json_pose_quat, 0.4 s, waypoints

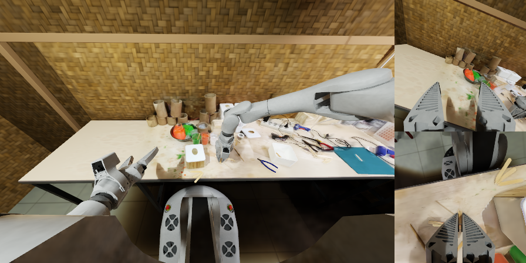R 317 -138 14, 0 0 -100, 18 98 0, 9. L 211 265 221, 92 1 -39, 15 -94 32, 119. Base. Camera -107 22 637, 75 -1 -66, 0 -100 1
{"right": {"position": [0.317, -0.138, 0.014], "rotation": [0.001, 0.091, 0.996, -0.002], "gripper": 0.009}, "left": {"position": [0.211, 0.265, 0.221], "rotation": [0.092, 0.820, 0.153, 0.544], "gripper": 0.119}, "base": [0.000, 0.000, 0.000]}

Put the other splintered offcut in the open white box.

{"right": {"position": [0.315, -0.142, 0.026], "rotation": [0.003, 0.088, 0.996, 0.000]}, "left": {"rotation": [0.092, 0.821, 0.153, 0.543]}}
